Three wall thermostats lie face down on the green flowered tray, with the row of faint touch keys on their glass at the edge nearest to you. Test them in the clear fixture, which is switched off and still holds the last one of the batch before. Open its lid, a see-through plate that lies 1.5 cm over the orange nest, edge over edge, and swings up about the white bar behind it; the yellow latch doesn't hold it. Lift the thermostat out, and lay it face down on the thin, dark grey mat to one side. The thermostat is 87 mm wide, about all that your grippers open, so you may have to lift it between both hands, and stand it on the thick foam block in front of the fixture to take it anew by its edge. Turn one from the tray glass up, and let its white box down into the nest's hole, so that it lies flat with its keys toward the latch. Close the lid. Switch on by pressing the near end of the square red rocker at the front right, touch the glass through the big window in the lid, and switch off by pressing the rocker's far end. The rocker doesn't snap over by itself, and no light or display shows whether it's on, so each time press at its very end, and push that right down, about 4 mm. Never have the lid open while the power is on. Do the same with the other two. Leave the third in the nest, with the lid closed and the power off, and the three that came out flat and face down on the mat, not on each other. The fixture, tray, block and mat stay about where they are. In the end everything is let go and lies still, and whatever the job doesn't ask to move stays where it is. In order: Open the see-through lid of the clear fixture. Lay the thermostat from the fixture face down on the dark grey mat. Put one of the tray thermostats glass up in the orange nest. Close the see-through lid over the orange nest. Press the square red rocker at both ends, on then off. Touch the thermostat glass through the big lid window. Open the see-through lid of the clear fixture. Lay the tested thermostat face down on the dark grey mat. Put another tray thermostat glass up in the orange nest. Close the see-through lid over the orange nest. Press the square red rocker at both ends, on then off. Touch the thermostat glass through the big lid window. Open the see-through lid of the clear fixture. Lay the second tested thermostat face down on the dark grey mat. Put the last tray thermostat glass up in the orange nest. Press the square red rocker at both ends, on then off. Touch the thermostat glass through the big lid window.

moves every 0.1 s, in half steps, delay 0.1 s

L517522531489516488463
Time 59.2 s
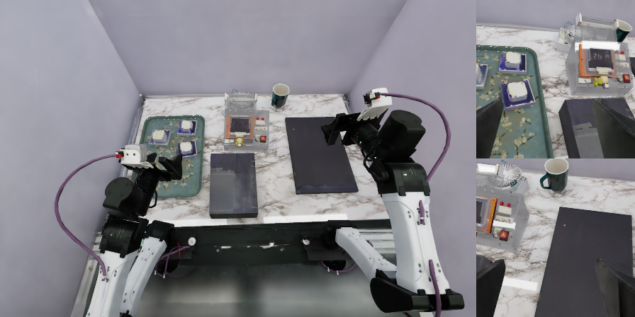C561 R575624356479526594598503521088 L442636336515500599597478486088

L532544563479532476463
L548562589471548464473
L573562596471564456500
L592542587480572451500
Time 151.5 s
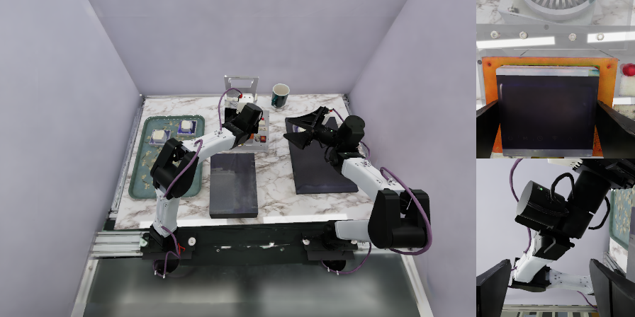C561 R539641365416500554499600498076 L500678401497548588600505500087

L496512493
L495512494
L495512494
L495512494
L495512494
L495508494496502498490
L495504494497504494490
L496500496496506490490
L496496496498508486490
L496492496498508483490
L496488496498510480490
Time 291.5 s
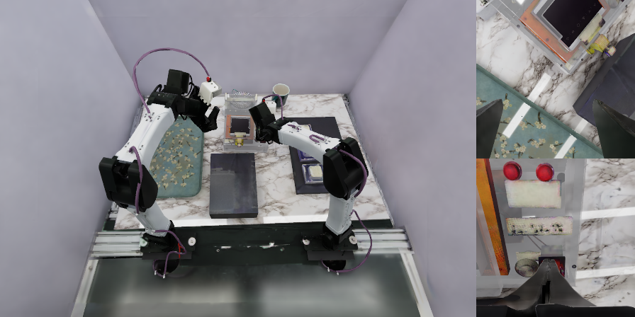C561 R527687389504573569600498497000 L470654385560565546561501420088

R499482496501498504500 L501506489
R499470496504498504500 L500504492
R499458496505498506500 L500500494
R505456493505498506500
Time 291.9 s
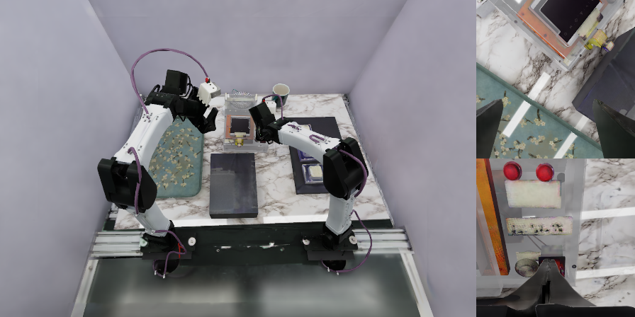C561 R527686389504572569600498497000 L470655384561566544559499419088

R510456491504500504500
R518452484501500504540
R527454479500500503540
R527460479499500501540
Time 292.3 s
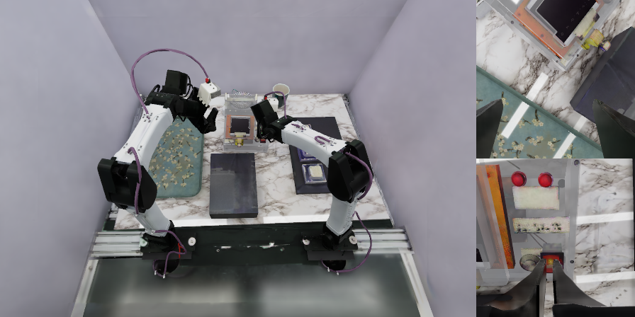C561 R527680389503571571600500496038 L470655383562565544559499419088

R522460480499500501540
R518470478497498500540
R514476479494498500533
R512476484494498500511
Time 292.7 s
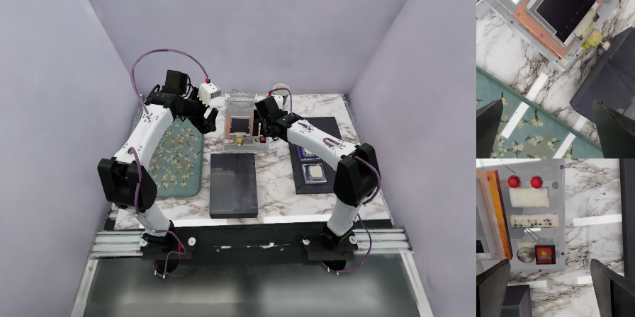C561 R530675387503570571600501496083 L470655383562565543559498419088

R511474485497498500505
R508468488
R506464489
R506462492
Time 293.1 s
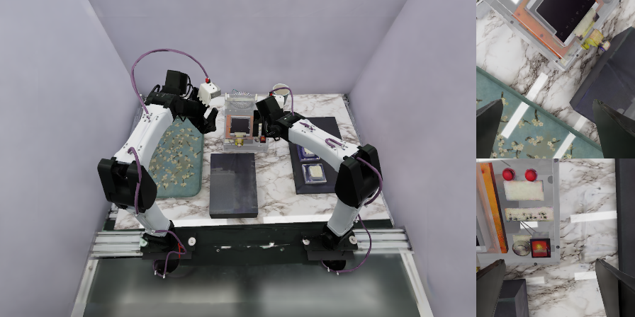C561 R531674385503571570600499496087 L470655383562565543559498419088

R505468493
R503476494
R503482494
R503484494
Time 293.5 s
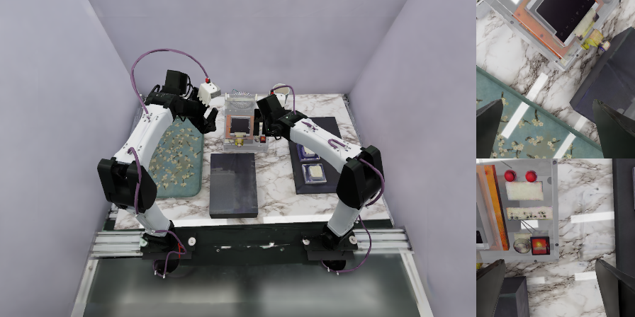C561 R531672385503571570600500496087 L470655383562565544559499419088

R502482496
R502482496
R503484497
R501486499
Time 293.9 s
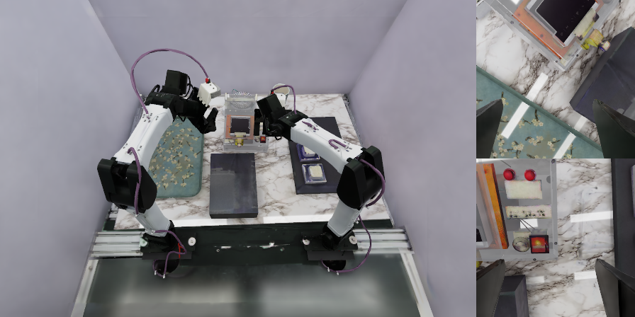C561 R531671385503571570600500496087 L470655383562565544559499419088

R500494500
hold
R497504500
R500506500
